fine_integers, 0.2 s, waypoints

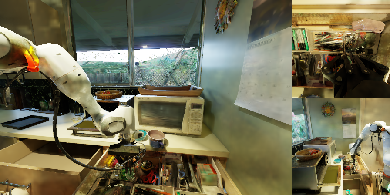R 417 -254 202, -8 -8 -99, -36 93 -5, 18. Camera 25 -580 689, 86 48 -19, 49 -87 0
41657,-25426,20195,5568,-29921,980,1763

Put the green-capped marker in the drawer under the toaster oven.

43135,-29950,19175,5789,-29982,95,1824
